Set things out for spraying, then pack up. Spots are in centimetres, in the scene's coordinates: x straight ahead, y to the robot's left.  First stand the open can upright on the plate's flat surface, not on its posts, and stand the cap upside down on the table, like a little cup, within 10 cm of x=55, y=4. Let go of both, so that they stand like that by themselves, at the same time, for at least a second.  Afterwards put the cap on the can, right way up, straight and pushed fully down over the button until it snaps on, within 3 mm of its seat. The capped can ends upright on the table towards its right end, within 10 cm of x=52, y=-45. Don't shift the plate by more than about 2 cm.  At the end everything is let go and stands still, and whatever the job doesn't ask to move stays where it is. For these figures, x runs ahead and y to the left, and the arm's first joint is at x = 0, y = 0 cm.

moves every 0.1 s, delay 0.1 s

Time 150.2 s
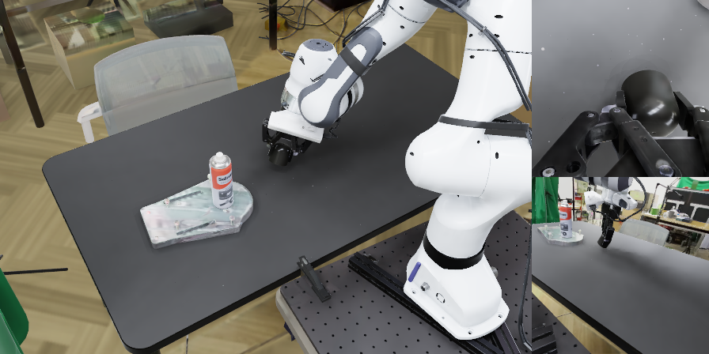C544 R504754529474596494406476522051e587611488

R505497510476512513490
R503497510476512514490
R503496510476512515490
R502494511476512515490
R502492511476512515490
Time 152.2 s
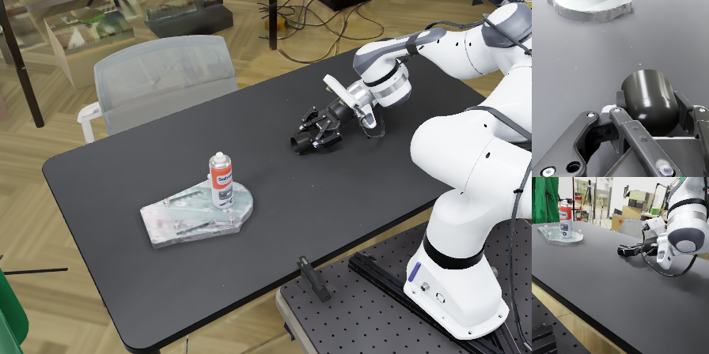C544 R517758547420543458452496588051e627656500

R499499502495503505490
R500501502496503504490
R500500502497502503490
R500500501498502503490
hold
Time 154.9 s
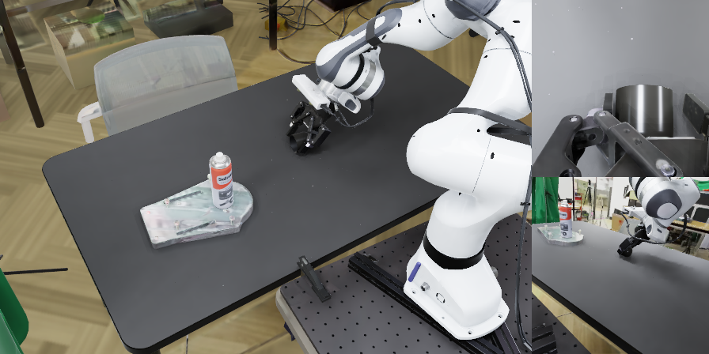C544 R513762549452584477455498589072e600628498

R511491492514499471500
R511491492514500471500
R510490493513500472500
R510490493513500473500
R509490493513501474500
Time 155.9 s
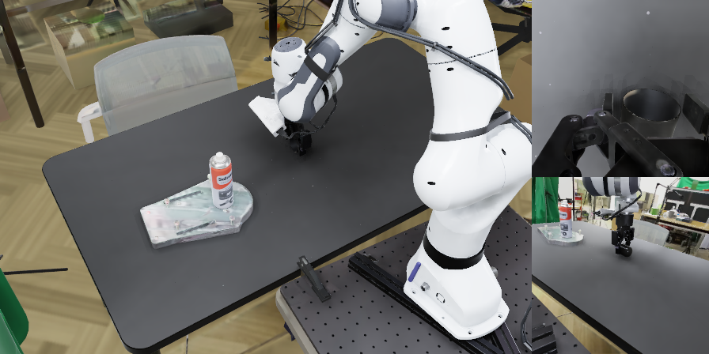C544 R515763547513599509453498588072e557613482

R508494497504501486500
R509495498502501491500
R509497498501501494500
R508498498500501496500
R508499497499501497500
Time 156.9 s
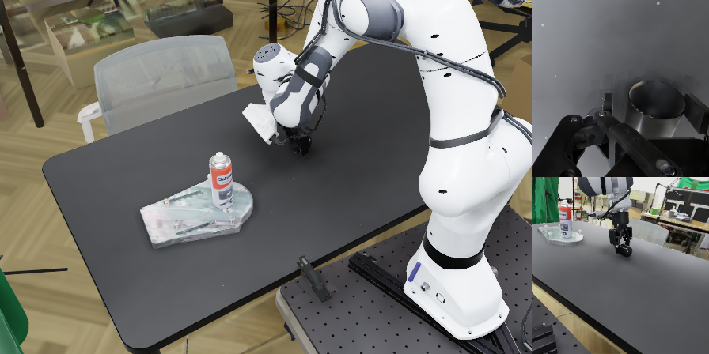C544 R517761547525596513454500589072e551613478

R499499497
R499499498
R499499499
hold
hold
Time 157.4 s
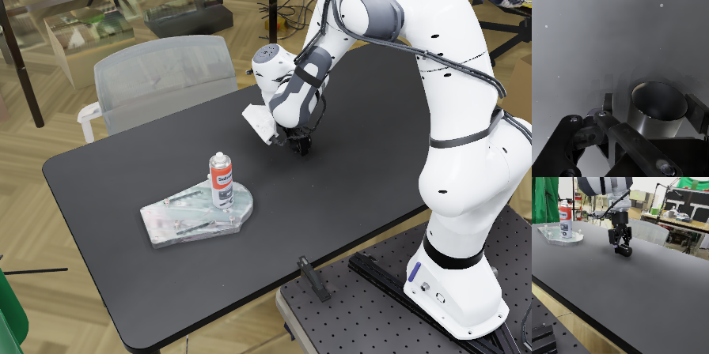C544 R517761547525596513454500589072e551613478

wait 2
R501499500500500501460
R501499499500500501460
R501499499500500501460
R500500499500500501460
R500500498500500500460
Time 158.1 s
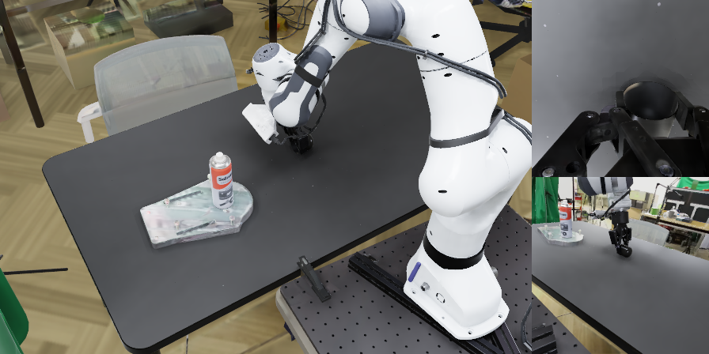C544 R517761547525596513454500589052e551613478

R500501498500500500460
R500501498500500500460
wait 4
R500494499498500504490
R499488499497500507490
R499482500494500513490
R499478500492499517490
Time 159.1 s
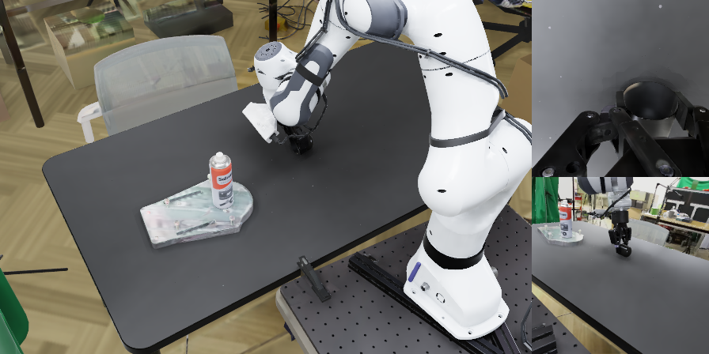C544 R516760546521597510455500589052e555611478

R500479501490499521490
R501482500489499523490
R500486500489499525490
R499489500489499525490
R498491500489499525490
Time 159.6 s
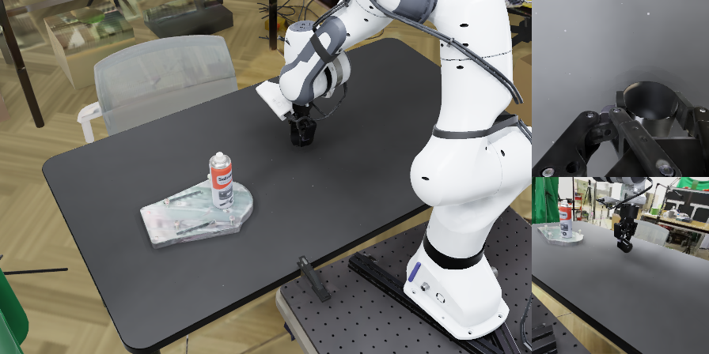C544 R516753546493600496455501589052e569607481

R497493501489499525490
R495496501489499525490
R494500501488499526490
R493502502487500526490
R492503503487500527490
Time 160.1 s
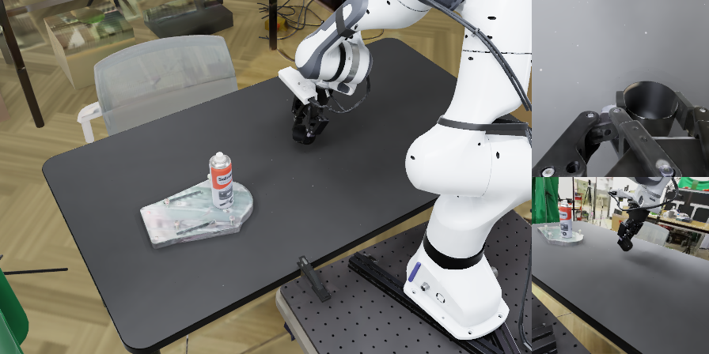C544 R517750544466592483454499589052e586609486

R490503506487500528490
R488502509487500528490
R487501510487501529490
R487501511486501529490
R488500512486502529490
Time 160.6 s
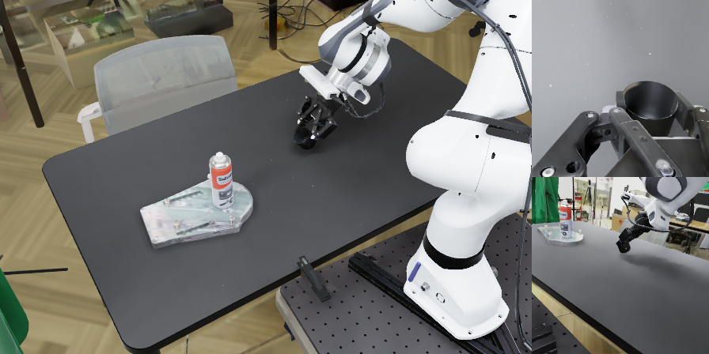C544 R517750542441575469453500588052e601618492

R489500513487502530490
R489500513487502530490
R490501513487502529490
R490504514488503527490
R491507514489503525490
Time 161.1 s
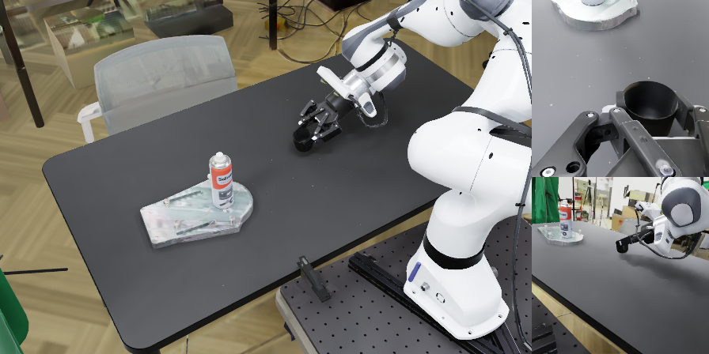C544 R516750542423548459453500588052e613633498

R492509513491503520490
R493511513493503516490
R494511512495503511490
R496510511497503508490
R497509510497502506490
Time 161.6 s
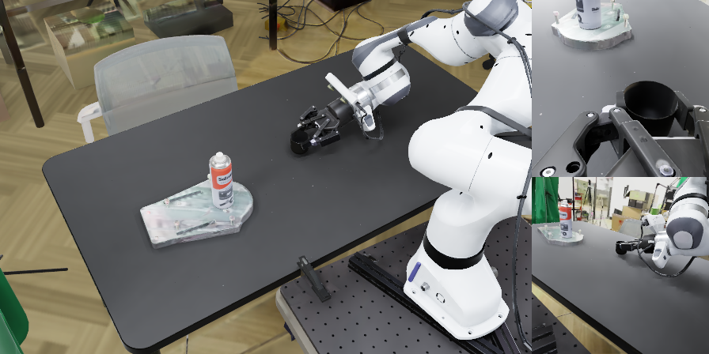C544 R514753543416532457454499589052e618646502

R499507509498502505490
R500506508498502504490
R500506508498502503490
R500505507498502502490
R500505507498502502490
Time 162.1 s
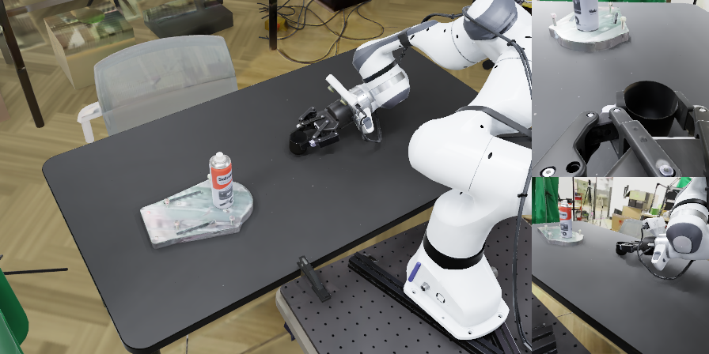C544 R514753544415530457454498589052e619649502

R500505506498501502490
R501506505
R501506503
R500506502
R499503500
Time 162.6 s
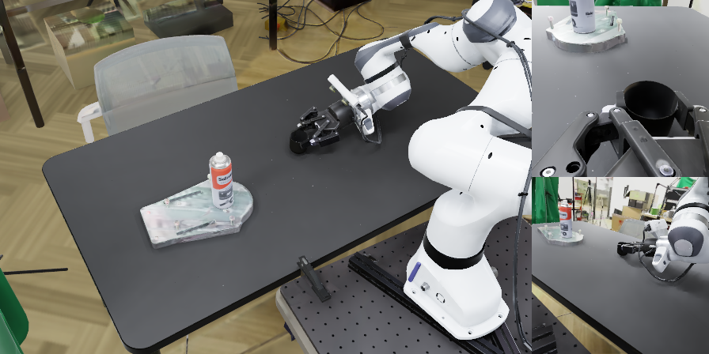C544 R514754545413527458456499590052e619651503

R499502500
R499502499
R500502499
R502502499
R502502499
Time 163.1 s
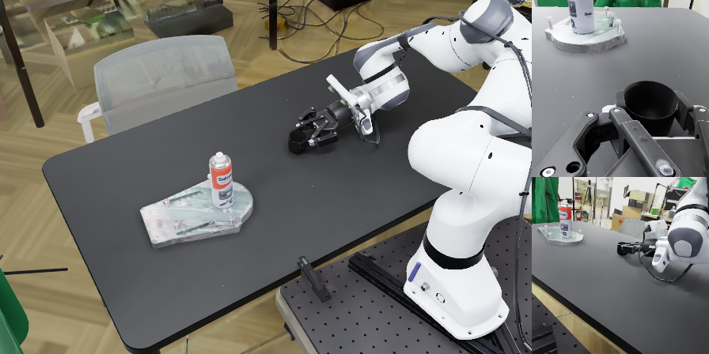C544 R513754546414527457455499589052e618651503

R503502499
R503502499501500499536
R503502499501500499536
R502502499501500499536
R501499499501501499528
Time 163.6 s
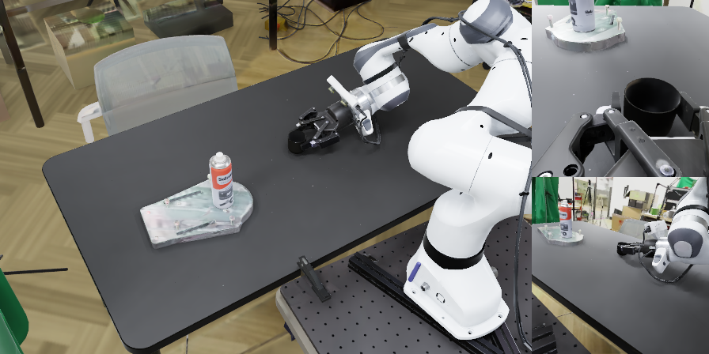C544 R514755545414527457455499589069e618651503

R498496500500501500518
R498495499500500500509
R498495499
R497495499
R498496499
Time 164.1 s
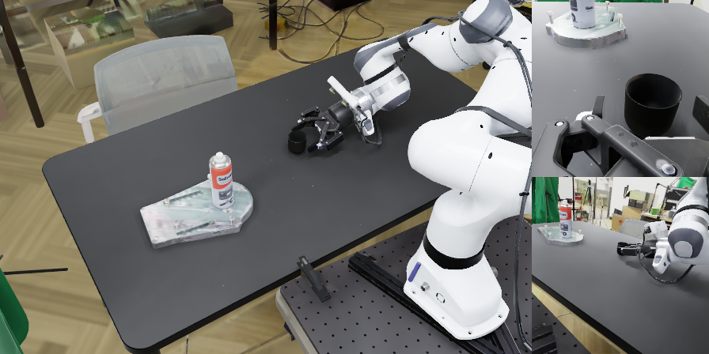C544 R514755545414528457455498589088e618651503

R498497499
hold
hold
hold
R498499500
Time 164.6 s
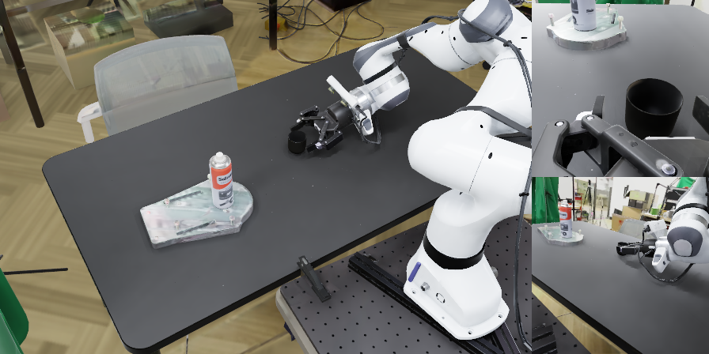C544 R514754545414528457455498589088e618650503

R496499499
R496499498
R497499499
hold
hold
hold
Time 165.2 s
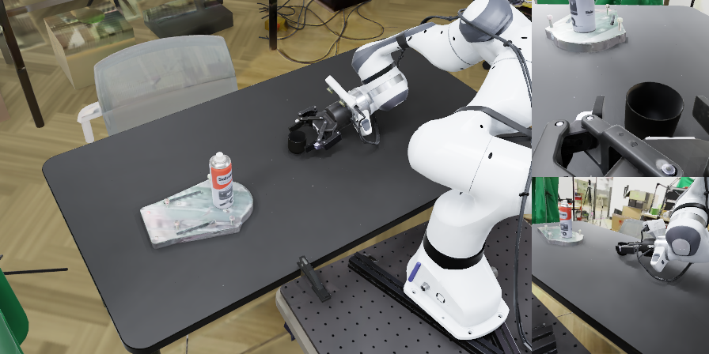C544 R513754545414528457455498589088e617650503

hold
hold
hold
hold
hold
hold
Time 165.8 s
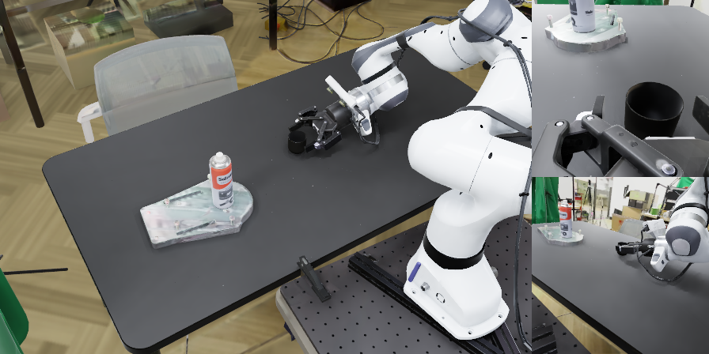C544 R513754545414528457455498589088e617650503

hold
hold
hold
hold
hold
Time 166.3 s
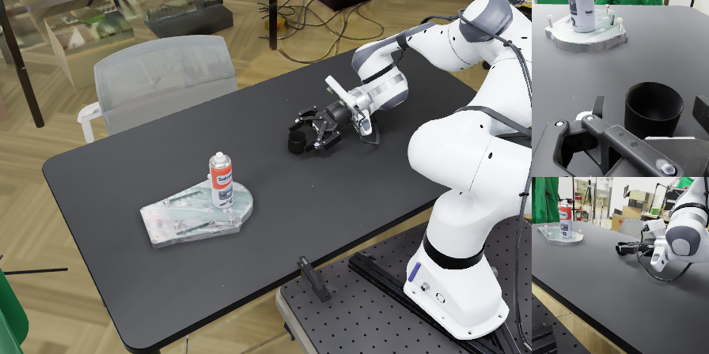C544 R513754545414528457455498589088e617650503

R501500500500500500460
R500500500500500500460
R500500500500500500460
R500500500500500500460
R500500500500500500460
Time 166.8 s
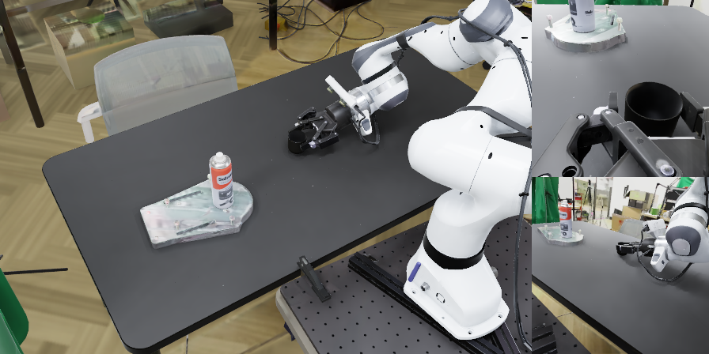C544 R513754545414528457455498589054e618650503

R500501500500500500460
R500501500500500500460
R500501500500500500460
R500501499500500500460
hold
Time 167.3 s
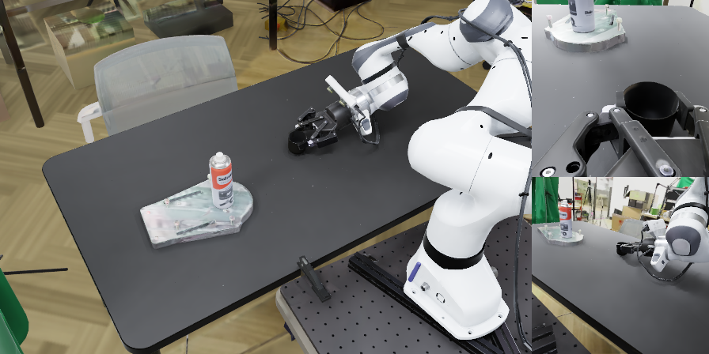C544 R513754545414528457455498589052e618649503

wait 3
R500492499503500501490
R500484499505500503490
R500474499510500505490
R501466498515500507490
R501462496520500509490
R500462493523499510490
R499464490525499511490
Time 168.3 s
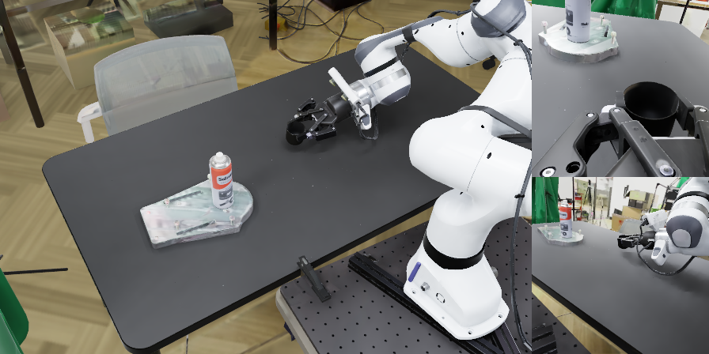C544 R511745546411526462457484589052e622646500

R498466489527499511490
R497469488527499512490
R496471487528499512490
R494473486528500512490
R493474486528500512490
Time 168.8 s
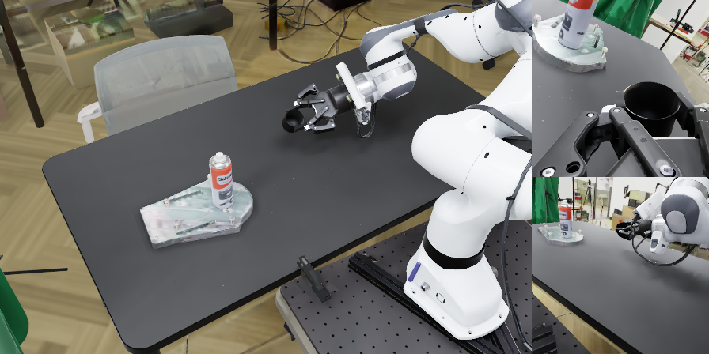C544 R509732542407523470462449577052e630640494

R491475486528500513490
R491475487528500513490
R490475488528500514490
R488474489528500514490
R487475489528501515490
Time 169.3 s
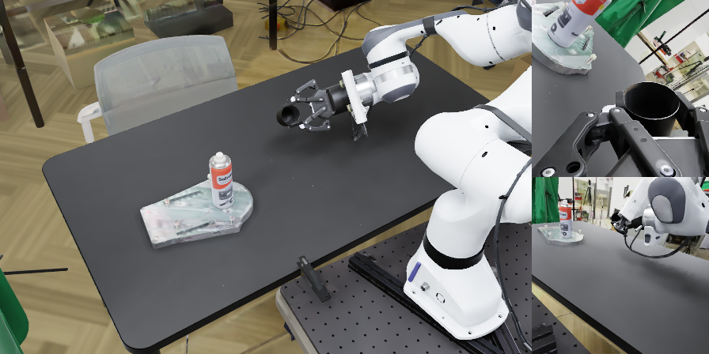C544 R505725536405519476470423556052e637640489

R486476490528501516490
R485478489528501516490
R484480489528501517490
R483481489528501517490
R483482489528501517490
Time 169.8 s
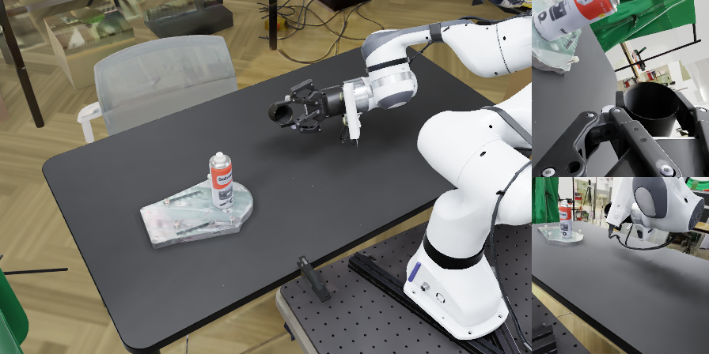C544 R500719529403511479483406528052e643647486

R483482490528502517490
R483482490528502517490
R484482489528501517490
R484482489529501517490
R484483490529502517490
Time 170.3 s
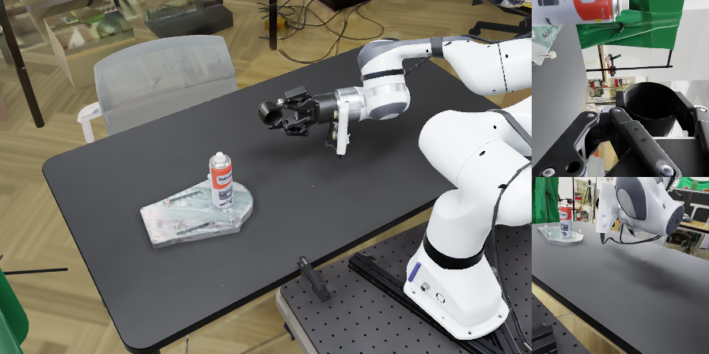C544 R493715522402501480500400498052e647659485

R483483490529502516490e504538498
R482485489529502516490e500535500
R482487488529502516490
R482491488529502516490
R480495487529501516490e491529507
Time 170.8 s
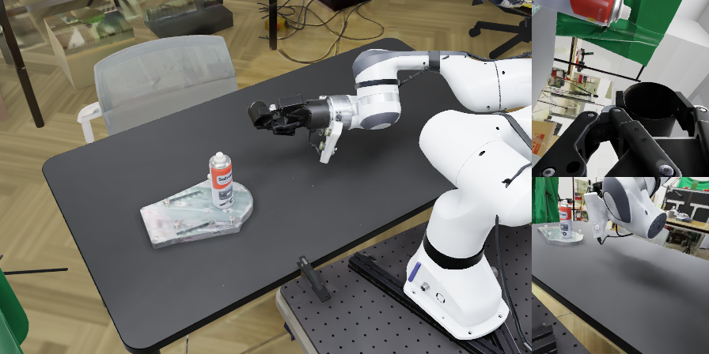C544 R487710515403490479516407467052e647670485

R479499485529501515490e488527510
R478502484528501515490
R478503483528501515490
R478503484528501516490e481519514
R478504485528501516490e480516516
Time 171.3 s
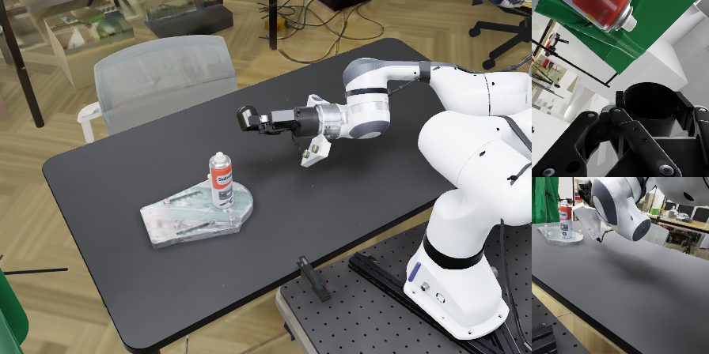C544 R480708507405483475529426440052e644678487

R478504486528500516490
R478504487528500516490
R478504487528500516490
R478506485529500516490e475510518
R478507484528500517490e473507519
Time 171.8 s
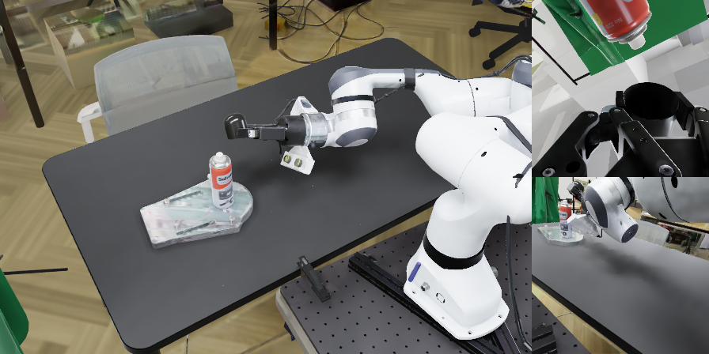C544 R473708499408477468539454421052e638682491

R479509484527500516490
R481509488524500514490
R484508491521500512490e476497517
R490507496515500510490e480490515
R492507498513500509490
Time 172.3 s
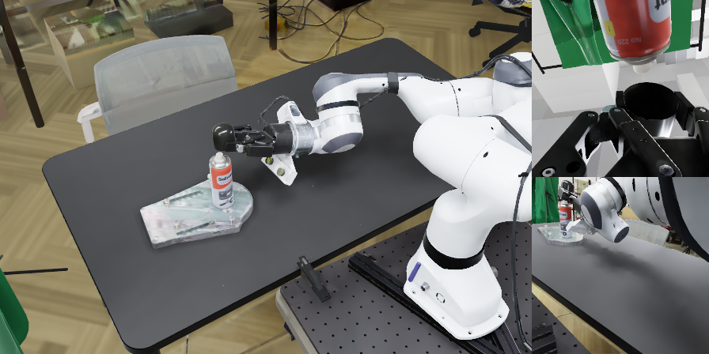C544 R466709493412473462544480412052e632684496

R494508498512500507490
R495508498512500506490e482479515
R495508497512500506490e481476515
R496508498511499505490
R496508497511498504490
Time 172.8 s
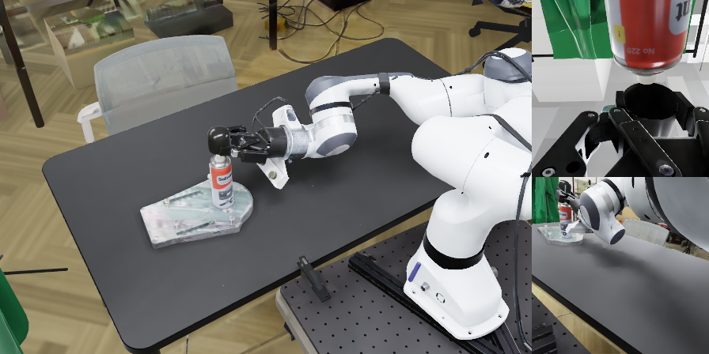C544 R464710490413471461543491410052e628682499

R496507498511499504490
R498506500509499504490e485480511
R499505502507499504490e487481509
R500506503506499503490
R500507503506499502490
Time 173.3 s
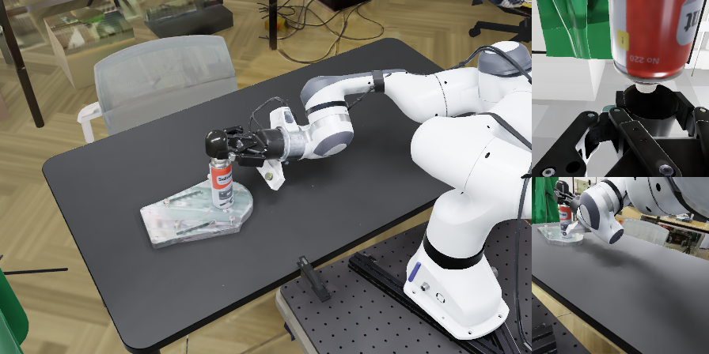C544 R463710489414472459544497410052e625679501

R501506503505499502490
R501505503505499502490
R500505503504499501490
R500504502
hold
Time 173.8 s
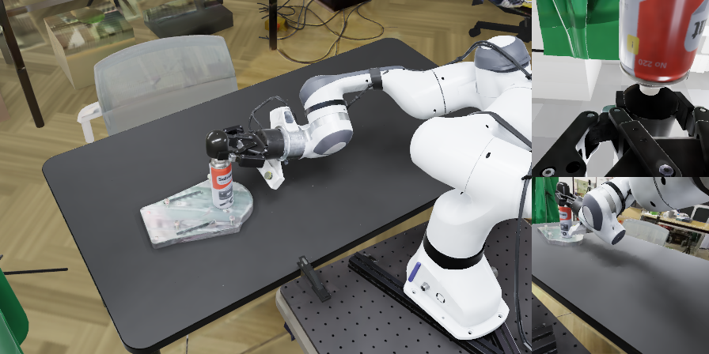C544 R463712490414472457544501410052e623677502

hold
hold
hold
hold
hold
